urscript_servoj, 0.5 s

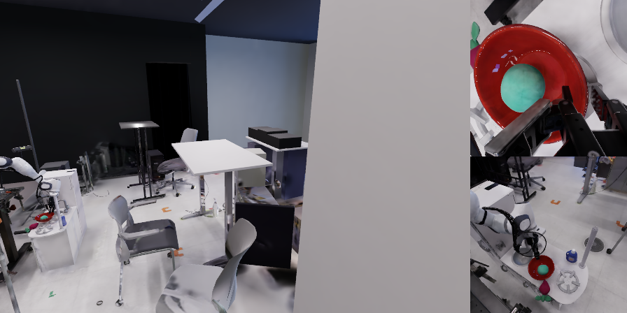R joints 26 88 -21 -63 12 132 45, 610 71 81, -20 -30 -93, 50 78 -36, 27. Camera 1701 -2615 1276, 31 91 -26, 95 -32 0
servoj([0.4607, 1.5314, -0.3677, -1.1005, 0.2095, 2.3000, 0.7887])
rq_move(175)

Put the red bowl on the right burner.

servoj([0.4300, 1.5466, -0.3390, -1.0833, 0.1830, 2.3330, 0.7940])
rq_move(172)
